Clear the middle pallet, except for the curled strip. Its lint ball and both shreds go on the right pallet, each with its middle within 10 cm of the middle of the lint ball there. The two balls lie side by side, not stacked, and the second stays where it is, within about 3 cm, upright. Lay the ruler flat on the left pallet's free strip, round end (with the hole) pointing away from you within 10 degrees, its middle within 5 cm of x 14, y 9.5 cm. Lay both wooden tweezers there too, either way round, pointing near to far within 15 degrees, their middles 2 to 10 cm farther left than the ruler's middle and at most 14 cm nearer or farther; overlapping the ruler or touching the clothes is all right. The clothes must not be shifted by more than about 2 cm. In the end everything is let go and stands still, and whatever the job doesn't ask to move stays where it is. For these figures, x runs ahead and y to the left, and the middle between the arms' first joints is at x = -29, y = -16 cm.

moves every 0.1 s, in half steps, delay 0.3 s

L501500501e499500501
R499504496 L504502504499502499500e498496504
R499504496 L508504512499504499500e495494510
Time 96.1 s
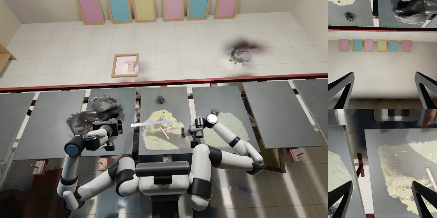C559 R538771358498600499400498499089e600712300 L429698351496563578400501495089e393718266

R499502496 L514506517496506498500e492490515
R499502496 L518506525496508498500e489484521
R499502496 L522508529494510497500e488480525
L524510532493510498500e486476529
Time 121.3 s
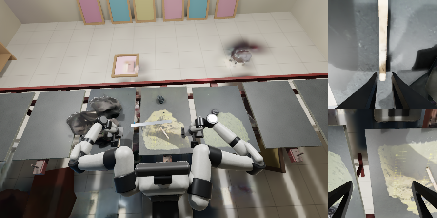C559 R538771358498600499400498499089e600712300 L412796371500600498400500491030e394710304

L549488523500450500500
L554490523500448500500
L550490524500446500500
L549492526501446499500
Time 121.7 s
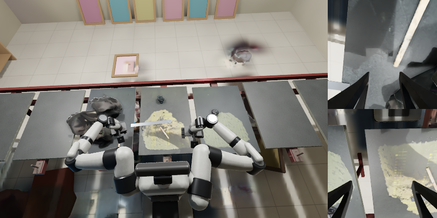C559 R538771358498600499400498499089e600712300 L420792376500600499408499460043e393705304

L548496531500446497500
L547498533500446497500
L543502534500446497500
L546502531499448496500
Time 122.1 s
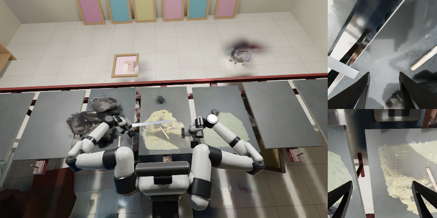C559 R538771358498600499400498499089e600712300 L427791382498600500432499426043e394707305

L543502531499448496500
L543504531499446496500
L540506531500450497500
L536506530500456497500
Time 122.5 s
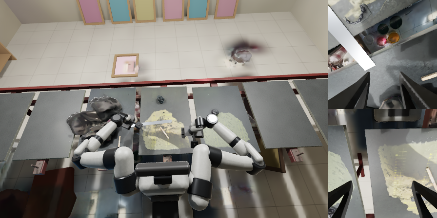C559 R538771358498600499400498499089e600712300 L433791390498600500467500406043e398713309

L529510525500464497500
L525510524501470499500
L516516515500482500500e523504522
L512522508500494500500e516500518
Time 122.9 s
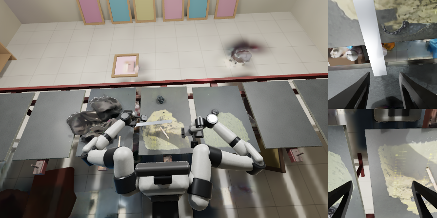C559 R538771358498600499400498499089e600712300 L439793395500600500500500400043e404719315

L505512506
L504500504
L504496502
L504498502
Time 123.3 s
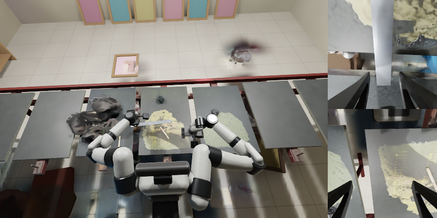C559 R538771358498600499400498499089e600712300 L440797397500600499509499400043e408721318

L504496502
L504496502
L504498502
hold
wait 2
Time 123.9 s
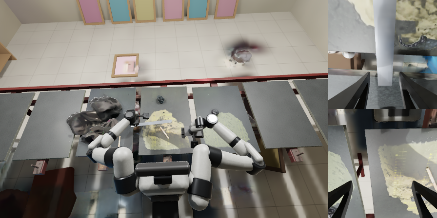C559 R538771358498600499400498499089e600712300 L440796397500600500509500400043e408721318

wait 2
L501506499
L503510497
L503512497
L501514499
L499518496
L500518494
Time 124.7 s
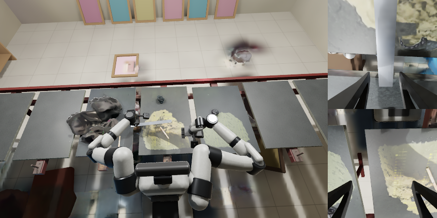C559 R538771358498600499400498499089e600712300 L441796398500600501509501400043e408721318

L500516494
L500516497
L499518499
L499518499
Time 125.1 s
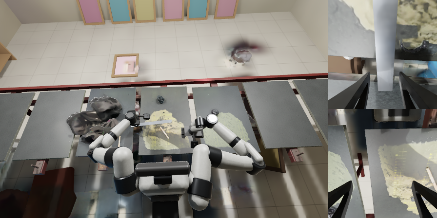C559 R538771358498600499400498499089e600712300 L442799397501600500509500400043e409722318

L497514497
L497512497
L497510500
L497508500
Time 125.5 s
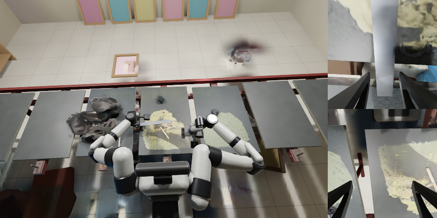C559 R538771358498600499400498499089e600712300 L442801397501600500509500400043e410723318

L497504500
L497502500
L496504498
L497504500
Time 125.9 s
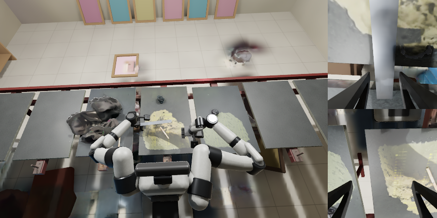C559 R538771358498600499400498499089e600712300 L442802397501600500509500400043e410724318

hold
hold
hold
hold
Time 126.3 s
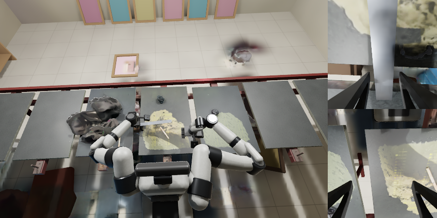C559 R538771358498600499400498499089e600712300 L442802397500600500509500400043e410724318

L500500500499500499472
L500500500499500499472
L500498500499498499484
L500498500500500500491
L500498500500500500491
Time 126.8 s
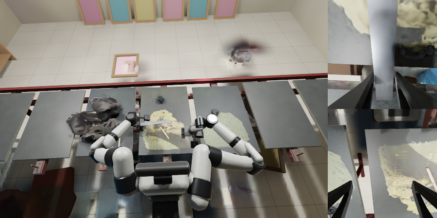C559 R538771358498600499400498499089e600712300 L441802397500600500508500400025e410724318

L501498499500500500491
L500492500
L499484499
L500468500
L499454501
L497466503
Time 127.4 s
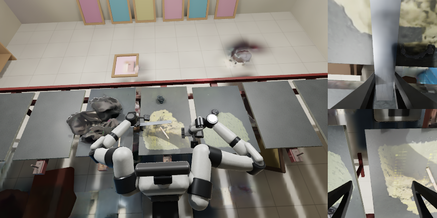C559 R538771358498600499400498499089e600712300 L442802397500600500509500400025e410723318

L499484501
L497498497
L499500496
L499500496
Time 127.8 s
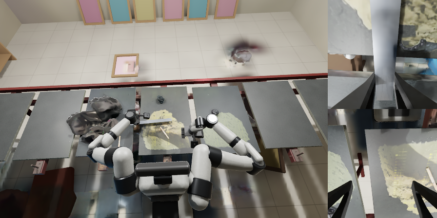C559 R538771358498600499400498499089e600712300 L441795398500600501509501400025e408721318

L502500496
L500500497
hold
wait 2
L499498493499494499490
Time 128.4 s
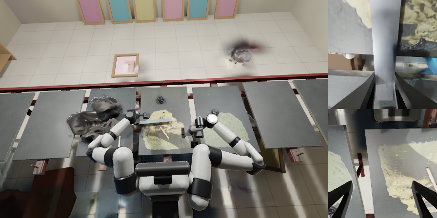C559 R538771358498600499400498499089e600712300 L441796397500600500509500400025e408720318

L496492490499488499490
L493488484500480500490
L489486480500474500490
L488488470497466500490
L484492465497460500490
L484496463497456500490
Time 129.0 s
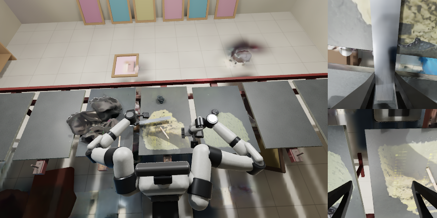C559 R538771358498600499400498499089e600712300 L441793395501600500522500402025e407720317

L484500460497454497490
L483500464499452499490
L480500464499452499490
L486502461497454497490
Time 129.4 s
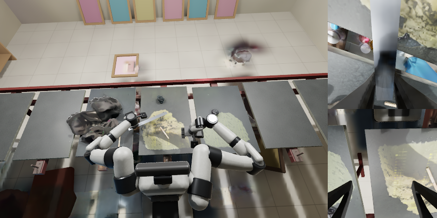C559 R538771358498600499400498499089e600712300 L438792385503600497554496416025e405722314

L483502461496452496490
L483504461495452494490
L477496458495446494490e478484488
L467486459496434496490e478508471
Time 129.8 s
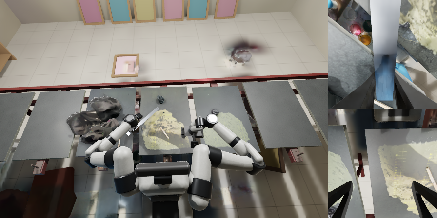C559 R538771358498600499400498499089e600712300 L436793378506600496574492433025e404724312

L471488451495428491490e458396487
L473496435492424488490e462330497
L457492439490414490490e469310496
L425474469497408500490e479332492
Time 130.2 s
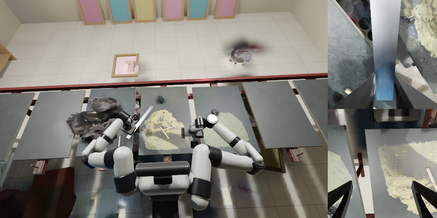C559 R538771358498600499400498499089e600712300 L436794374512599496585488449025e401717311

L408476495503420509490e488380484
L437494509505458509490
L488516511506484500490
L503520497501494499490
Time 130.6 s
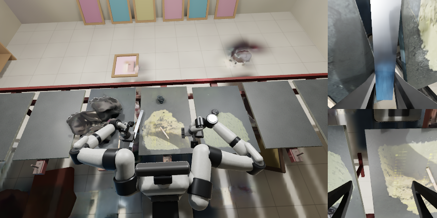C559 R538771358498600499400498499089e600712300 L430796361520598496598479494025e398699310

L499518493e511490512
L497508503500500500515e512486513
L497494517503500500515
L501492521504500502512
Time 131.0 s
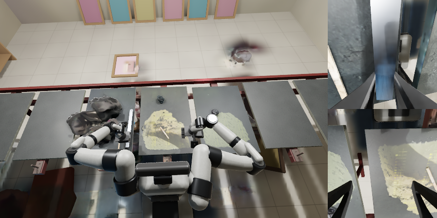C559 R538771358498600499400498499089e600712300 L429799360521598499598479500025e397694309

L500498508
L500500506
L496498507
L497500506
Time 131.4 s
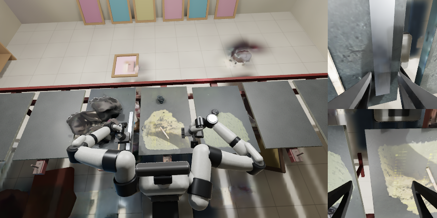C559 R538771358498600499400498499089e600712300 L429799361522598499598478500039e398693310

L498498504
hold
hold
hold
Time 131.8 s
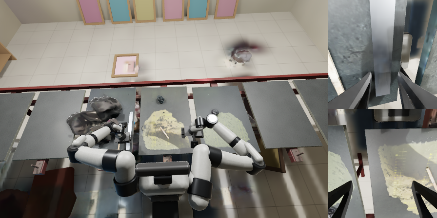C559 R538771358498600499400498499089e600712300 L429799362521598499598479500039e399693310

hold
R490504510500506500460 L500486500
R480508519500510500460 L499472501
R460512537500520500460e476528530 L500452500501512501500
R450510552501526499475e470528541 L494442497503520503500e506444495
R434510570504534499490 L494452497504536504500e509446497
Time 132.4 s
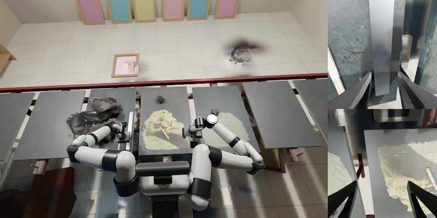C559 R536773358498600498400498502055e598715302 L430796362521598500598479500039e399691310

R422512581504538499500 L493464498507546507500
R405520580501542501500e427556562 L501476501508552506500
R401520581501546501500e423534569 L504482493505554506500
R402512591506548500500 L495488488504554507500
